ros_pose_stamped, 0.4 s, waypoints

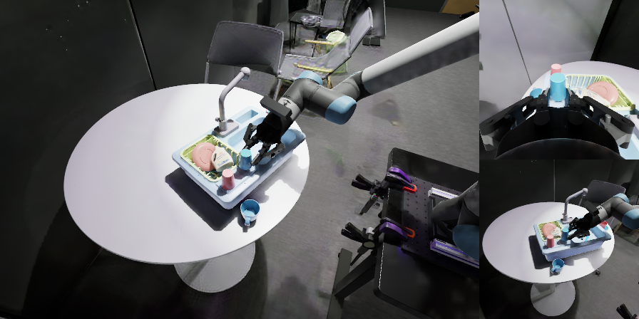R 624 149 146, 28 83 -49, 95 -31 2, 34. Camera 436 586 658, 30 -60 -74, -89 -45 0
pose: {position: {x: 0.6237, y: 0.1491, z: 0.1457}, orientation: {x: -0.695, y: -0.511, z: -0.415, w: 0.291}}
gripper: {position: 0.0344}

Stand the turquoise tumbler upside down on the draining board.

pose: {position: {x: 0.6179, y: 0.1560, z: 0.1407}, orientation: {x: -0.702, y: -0.490, z: -0.413, w: 0.312}}
gripper: {position: 0.0004}
